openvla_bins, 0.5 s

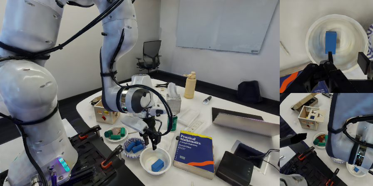R 51 252 653, 14 95 29, -66 -13 74, 48. Camera 649, -2 -90 -44

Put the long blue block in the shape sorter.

135 149 129 126 122 124 137
